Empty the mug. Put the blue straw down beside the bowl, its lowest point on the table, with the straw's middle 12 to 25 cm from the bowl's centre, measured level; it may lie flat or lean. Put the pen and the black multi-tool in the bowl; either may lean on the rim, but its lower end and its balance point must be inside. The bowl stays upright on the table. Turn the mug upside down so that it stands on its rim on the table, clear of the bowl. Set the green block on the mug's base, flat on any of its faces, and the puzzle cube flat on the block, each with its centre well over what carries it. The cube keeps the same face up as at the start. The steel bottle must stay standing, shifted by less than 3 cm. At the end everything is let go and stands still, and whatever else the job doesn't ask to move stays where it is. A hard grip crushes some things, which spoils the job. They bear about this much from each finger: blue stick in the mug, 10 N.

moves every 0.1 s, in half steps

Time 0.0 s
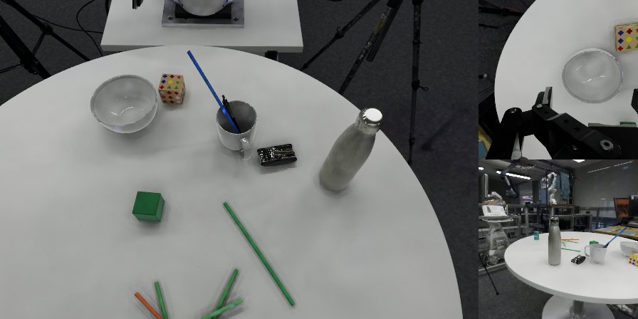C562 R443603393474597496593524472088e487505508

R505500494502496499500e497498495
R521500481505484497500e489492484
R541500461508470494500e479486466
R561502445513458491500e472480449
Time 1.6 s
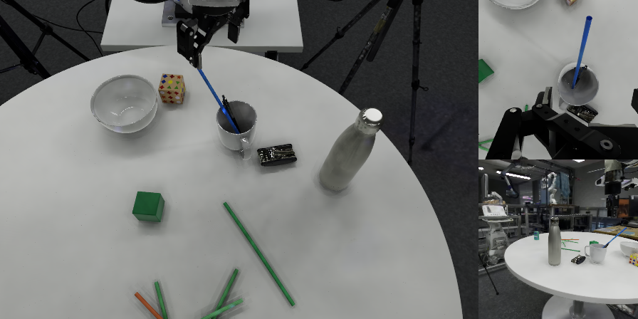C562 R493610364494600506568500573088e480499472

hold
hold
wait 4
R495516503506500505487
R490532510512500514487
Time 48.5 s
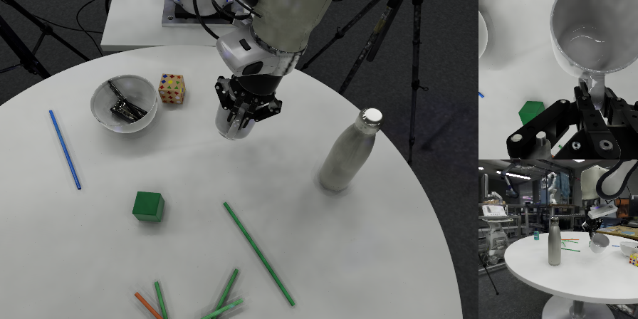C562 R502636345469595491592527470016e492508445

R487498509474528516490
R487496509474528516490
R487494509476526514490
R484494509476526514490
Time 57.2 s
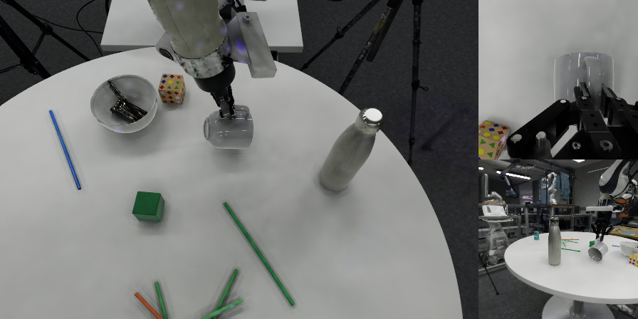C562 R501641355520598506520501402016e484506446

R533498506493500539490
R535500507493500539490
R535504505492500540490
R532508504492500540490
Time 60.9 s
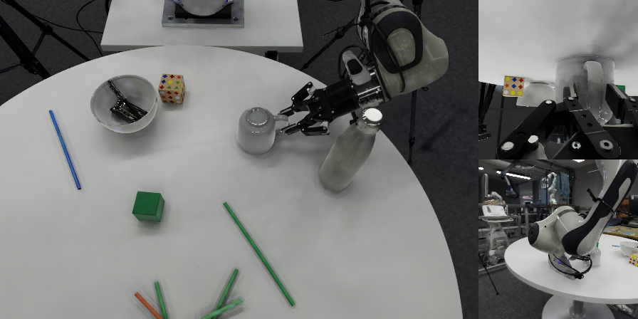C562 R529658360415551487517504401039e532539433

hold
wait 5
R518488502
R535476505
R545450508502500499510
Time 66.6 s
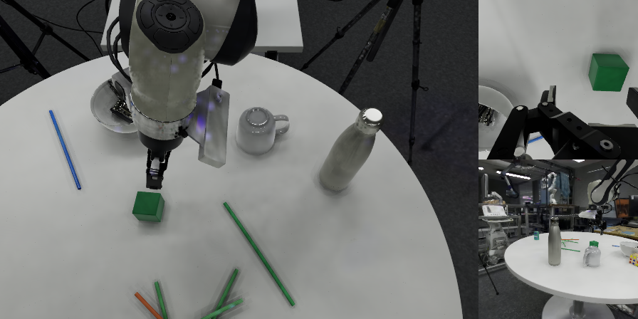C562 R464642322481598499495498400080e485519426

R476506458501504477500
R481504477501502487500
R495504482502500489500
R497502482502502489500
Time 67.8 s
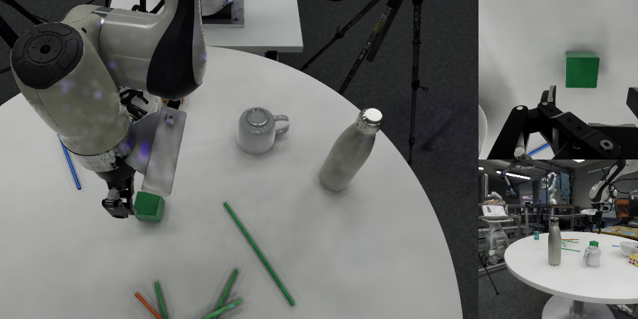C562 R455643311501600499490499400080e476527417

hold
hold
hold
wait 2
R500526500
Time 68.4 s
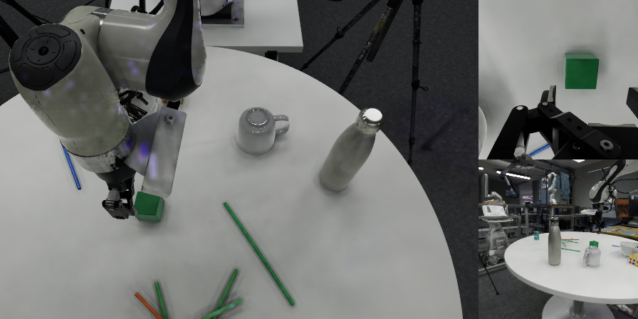C562 R456644311502600500490500400080e476528417

R498552501
R497574500500500500492
R499576498500500500492
R502542496500500500494
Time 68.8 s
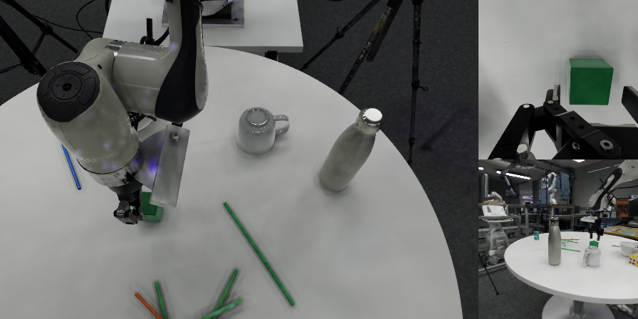C562 R456657311501600501490501400072e475533412

R501536494
R500538497
R499544498
R499536496
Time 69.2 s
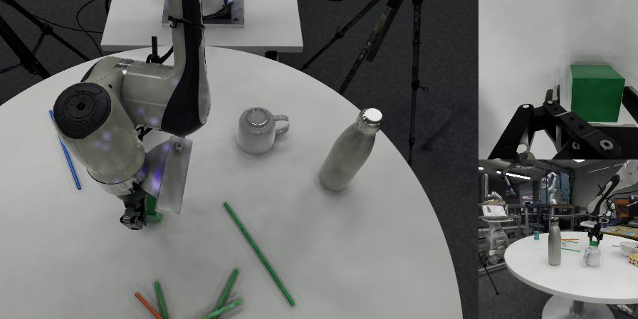C562 R456665311501600501490501400073e475537410

R501510494499500498460
R500502497499500498460
R500502500500500500460
R500502500500500500460
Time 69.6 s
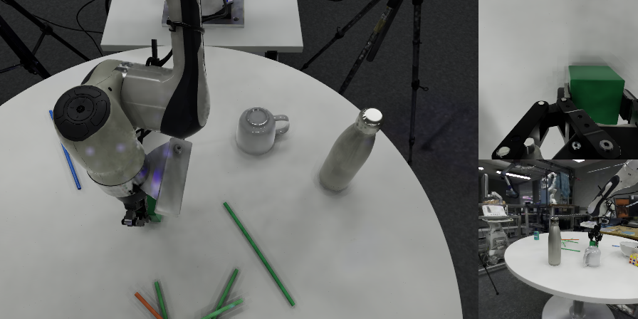C562 R456666311502600500490501400050e475537409

R500502500500500500460
R500502500500500500460
R500502500500500500460
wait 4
R500480500
R500460500
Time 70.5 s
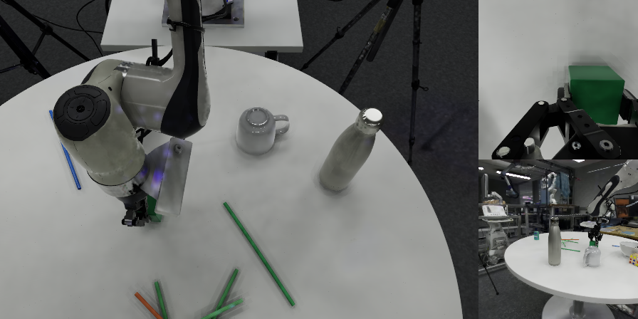C562 R456666311502600500490500400050e475537409

R500428500
R501412504
R499410506
R499414506
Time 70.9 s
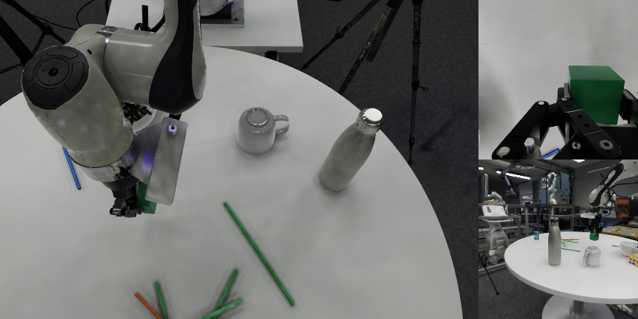C562 R456648310502600500490500400050e475530415

R498450504
R500482503
R498504501
hold
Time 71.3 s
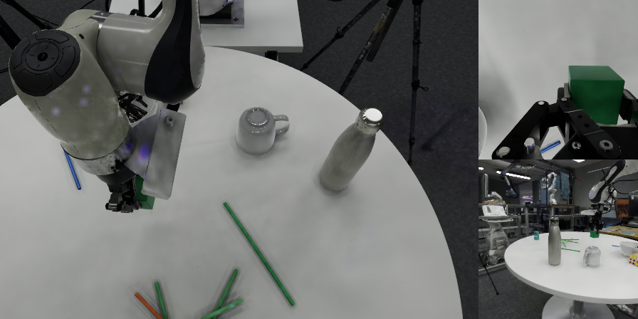C562 R456645311502600500490501400050e475528416

R497492500
R498494501
R500496503
hold
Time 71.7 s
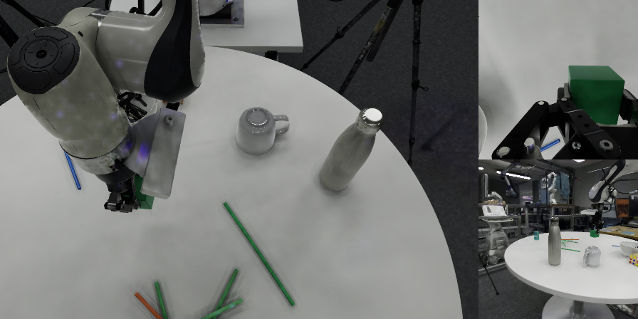C562 R456644311502600500490501400050e475527417

hold
hold
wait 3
R516496506500496500490e506492508
R560482524500486500490e518472526
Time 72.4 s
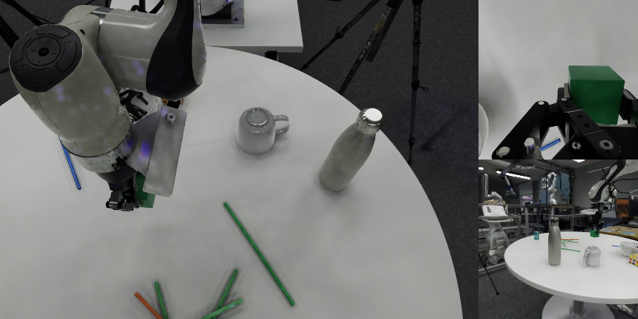C562 R458643312502600501493501400050e477525419

R619466551499474498490e532446553
R662454584498464497490e540426582
R671456615499456498490e538422600
R663462635500452500490e531428610
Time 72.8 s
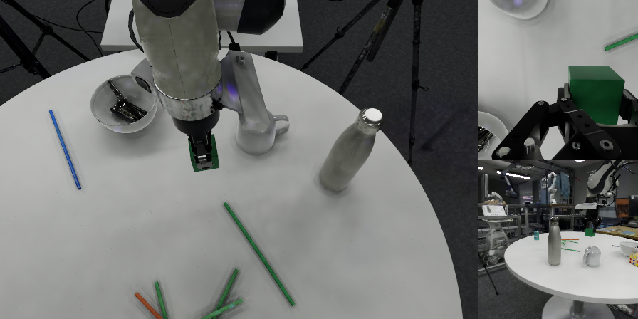C562 R491634330503600502522501402050e484513434

R644468643498452501490e520438613
R614478638498458501490e509452606
R577488612497468502490e499466586
R540496567498480501490e497482551
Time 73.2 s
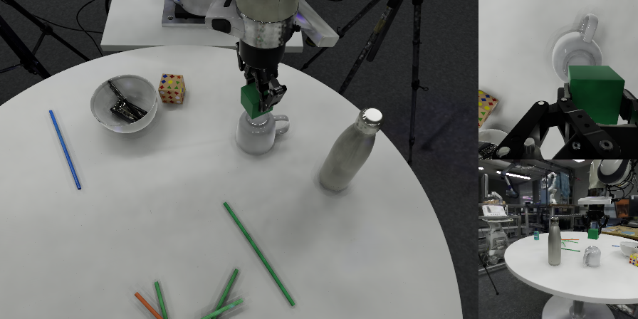C562 R514630356501600501548501412050e486503453

R512500521499494498490e497494517
R496500498
R498500494
R506500498
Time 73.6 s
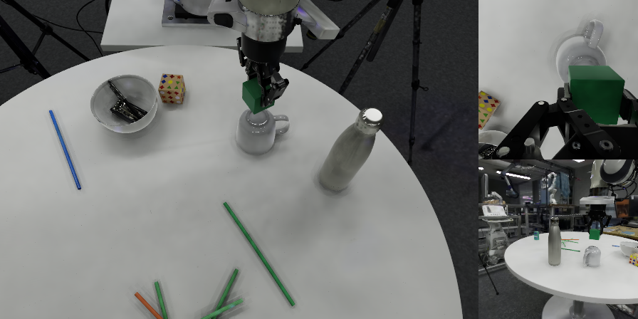C562 R514629358501600501549500413050e486503456

R503500498
hold
hold
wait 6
R502518499
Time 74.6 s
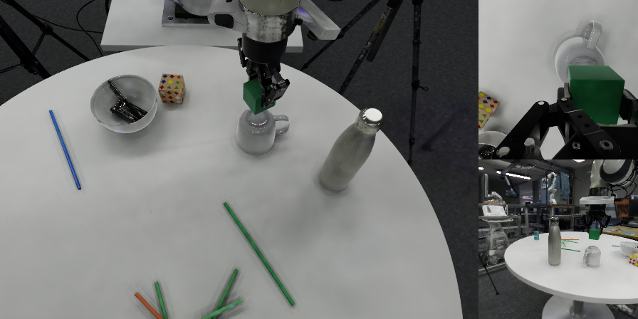C562 R514630358502600501549500413050e486503455

R502536499
R502550496
R500546497
R500530500
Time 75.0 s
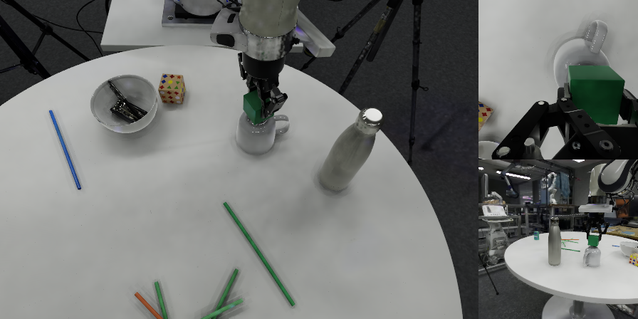C562 R514639357502600501549500413050e488505450

R501522502
R501512502498500501520
R500504500498500501520
R498500501498500501520
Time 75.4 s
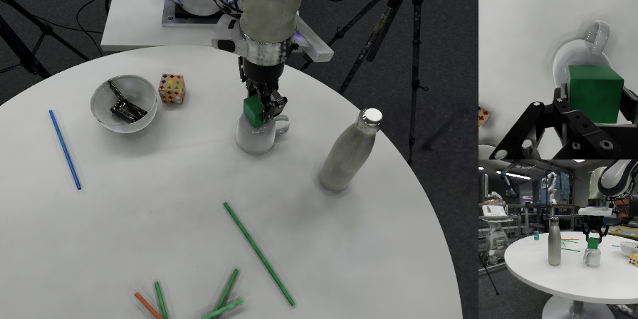C562 R514641357502600501549500413062e488506448

R498498501500500500513
hold
hold
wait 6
R500472500
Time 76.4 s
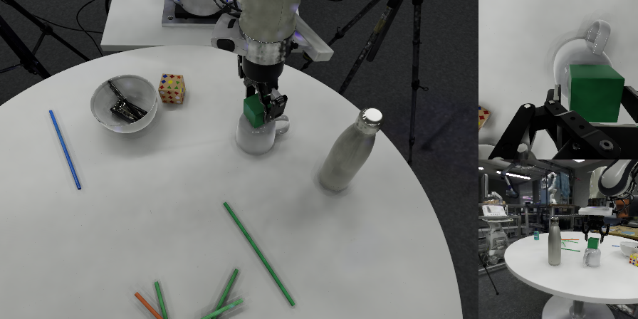C562 R514640357502600501549500413070e488505450

R500446500
R500408500500500500506
R501394502501500502506
R500390500501500502513
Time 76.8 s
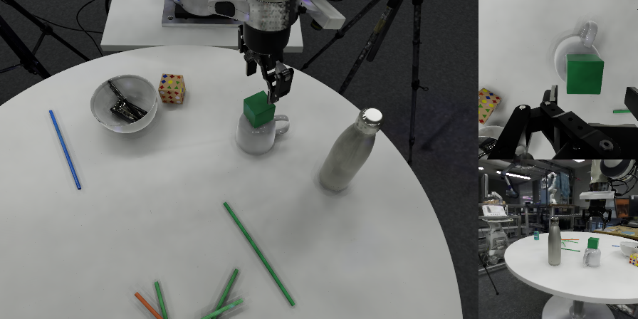C562 R514621357502600501550500413077e485502459

R500392500501500502508
R497440500500500500506
R497484500
R499514498
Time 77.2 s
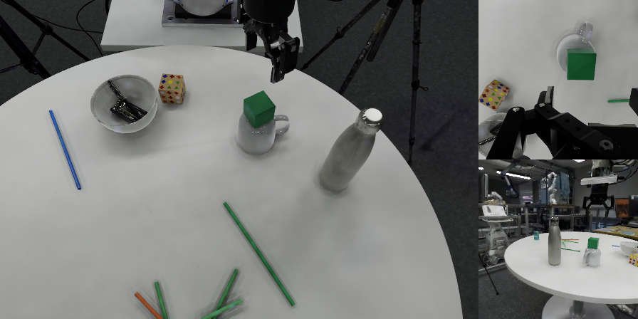C562 R514610358501600501550500413085e483500465

R501508494
hold
hold
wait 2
R491506501500502503500e500500500
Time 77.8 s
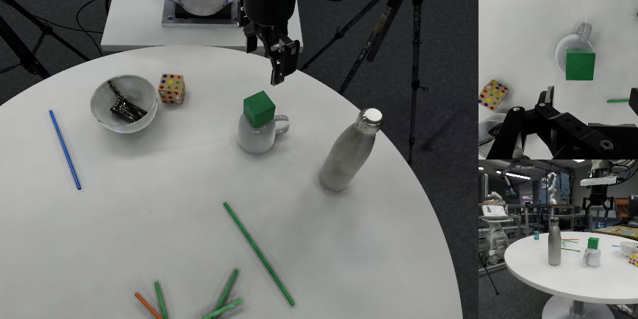C562 R514611357501600501549500413084e483500464

R467520509500510507500e497500502
R433540520500522514500e495498506
R407556531497530520500e491498511
R392562544494534523500e488496518
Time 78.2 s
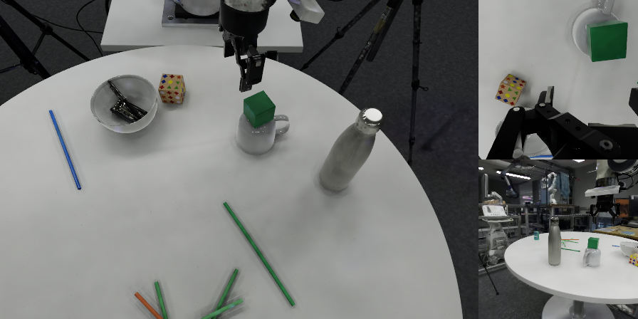C562 R499620362491600502533505406084e482500465

R389566558494536523500e489496522
R391568567493534522500e489496522
R400566573492532520500e491496521
R417562580491530519500e491498521
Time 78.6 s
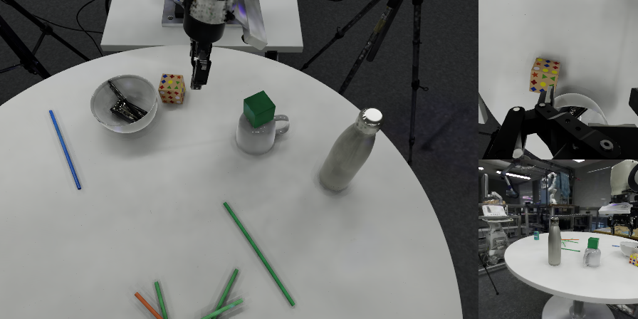C562 R477634377476597503507504400084e480500468

R433554579492528516500e492498520
R451544569494522512500e494498516
R466532553495514506500e496498512
R482518530497508502500e497500510
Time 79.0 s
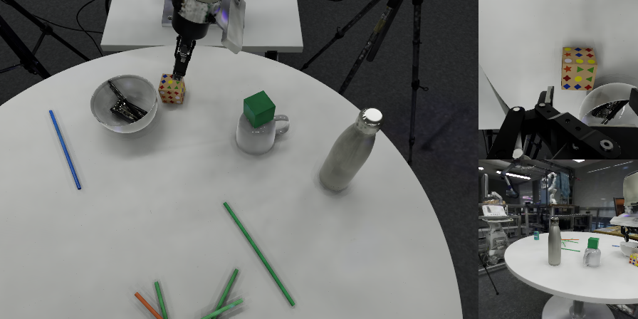C562 R468642389469595503493501400084e479499471

R492506510e498500504
hold
hold
hold
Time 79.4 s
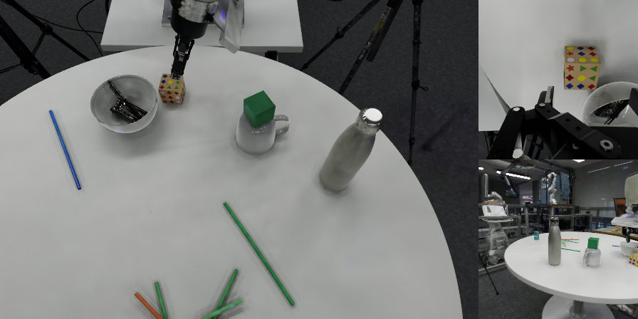C562 R467643390469595503491500400084e479499472

hold
R491526501
R482550503
R478570501500502500493
R477570499497502500493
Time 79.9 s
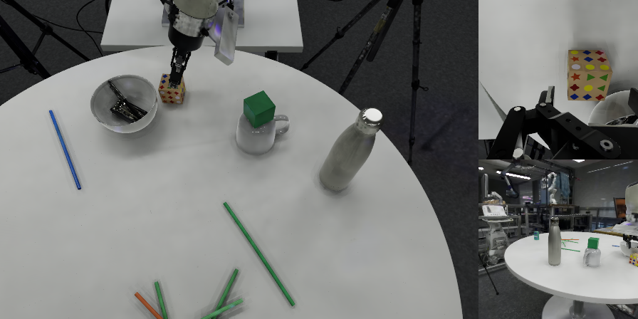C562 R464653391469595504490501400080e478501461

R487540495498502501495
R487534499
R488534496
R486540500
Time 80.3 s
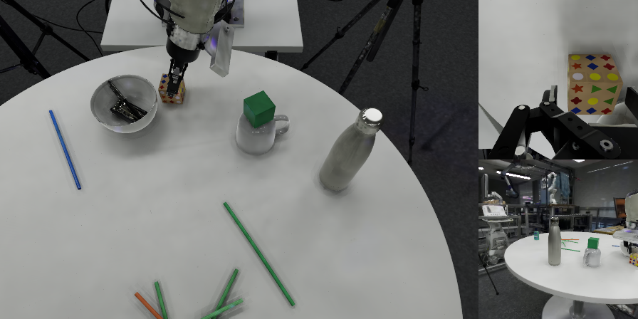C562 R462660392468595504490501401078e477503452

R489534498
R495510496497500500460
R500502497497500500460
R502500499499500498460
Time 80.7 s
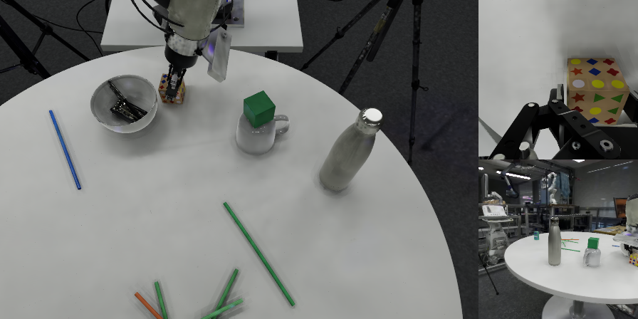C562 R460664391469595503490500401060e476505447

R502500499500500500460
R502500499500500500460
R501496502500500500460
R500496500500500500460
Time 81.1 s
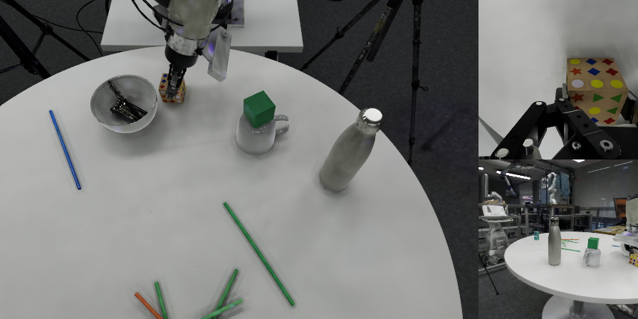C562 R460664391469595503490500401054e476505447

R500494500500500500460
hold
hold
hold
hold
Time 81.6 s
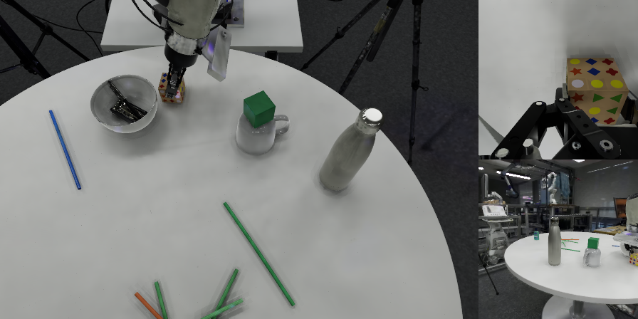C562 R460664391469595503490500401054e476505448

R500474500
R500450500
R500416500
R501406504
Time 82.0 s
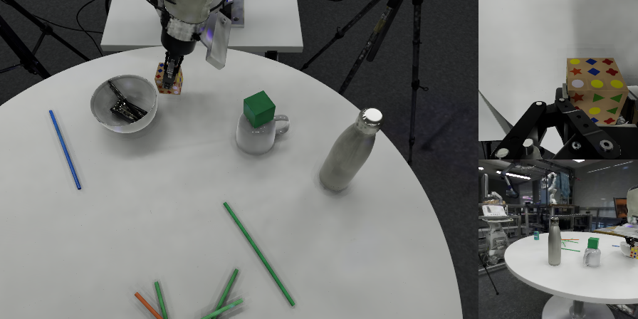C562 R460654391469595503490500401054e477501459

R502400503
R502402503
R502402503
R501402502
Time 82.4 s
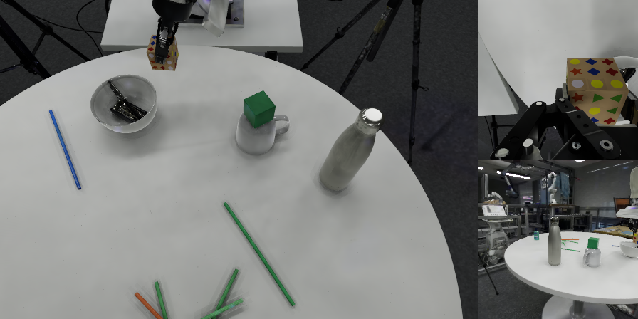C562 R460631391469595503490500401054e477499484

R500400500
R500402500
R500444500
R500484500
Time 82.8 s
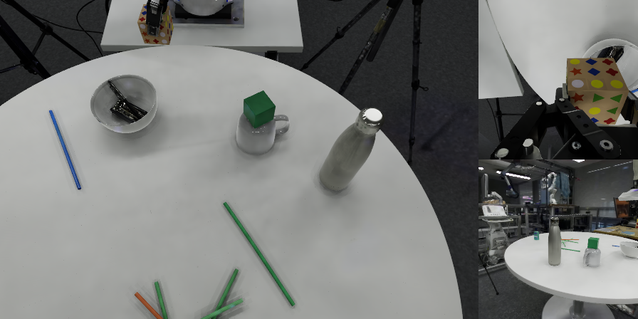C562 R461615392469595503490500401054e476501497

R499512498
R498504494
R498498497
R498498497
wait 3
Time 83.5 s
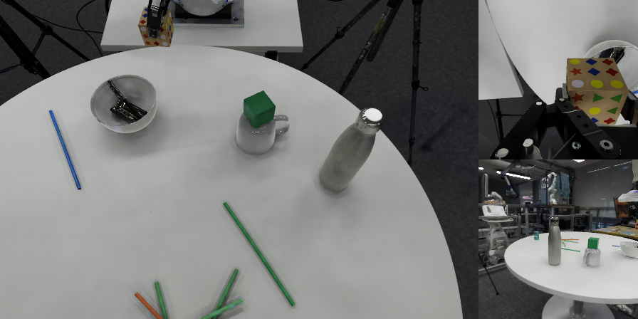C562 R460616391469595503490500401054e476501495

hold
R515498480500492500490e499496484
R563492429500472500490e497490443
R631490376500450500490e505486392
R690496352501436502490e523490359
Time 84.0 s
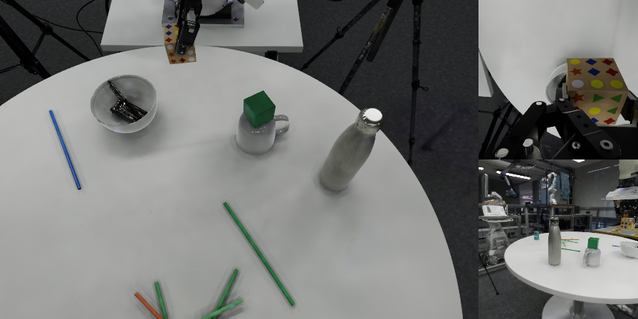C562 R479615374469595494518499402054e477500483

R713508368503434500490e544502361
R696514404502444499490e552512390
R631512447502466499490e539512434
R549504483500488500490e516506477
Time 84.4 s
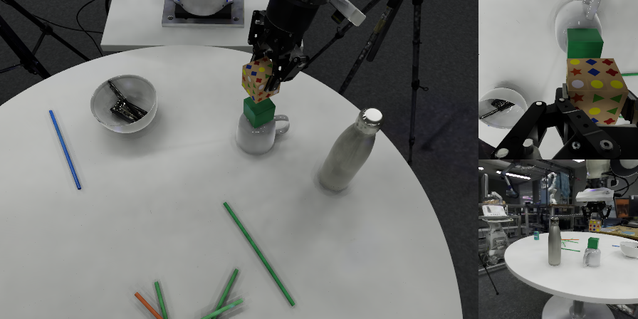C562 R514617357473595485549500413054e486501463

hold
R492496503
R502498503
hold
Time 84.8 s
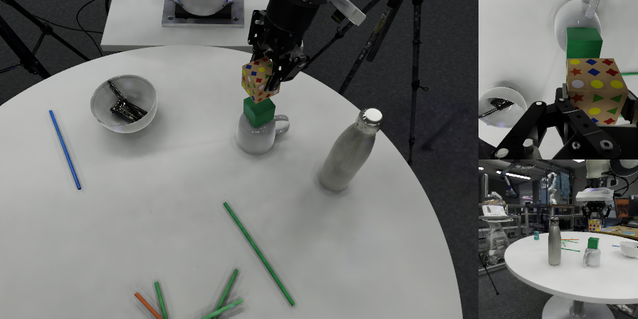C562 R513617357473595484550500413054e486501463

hold
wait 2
R501518502
R500536500
R500550497
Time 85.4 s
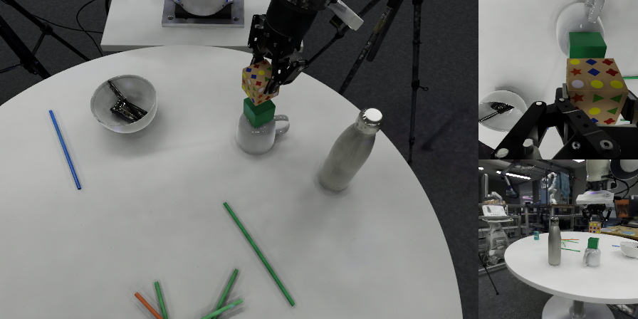C562 R513621357473595485549501413054e486501461

R499548496
R499534496
R500524497
R499512496500500500522
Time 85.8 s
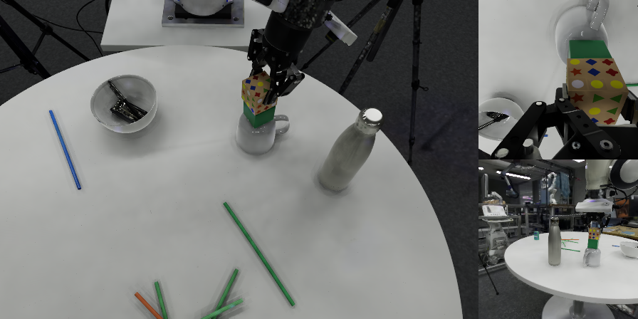C562 R514628357473595485549500413054e488502458

R499504496500500500522
R499502496500500500522
R500502497500500500515
R500502497500500500505
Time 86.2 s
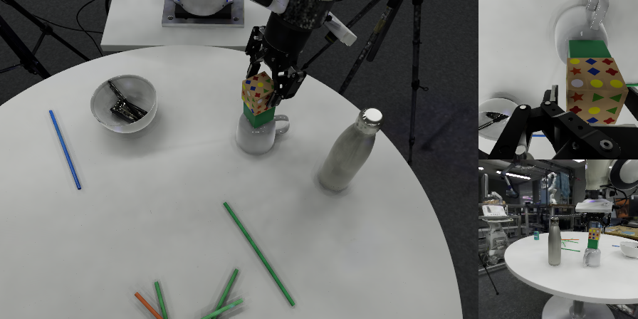C562 R513628357473595485549500413076e488502457

hold
hold
hold
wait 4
R500482500
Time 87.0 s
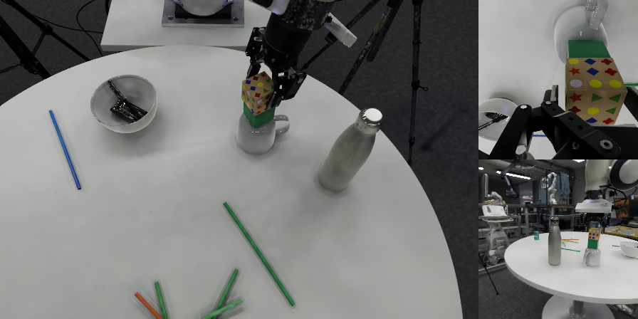C562 R514628357473595485549500413075e488502458

R500464500
R498438504
R499428506
R499424506500500500505
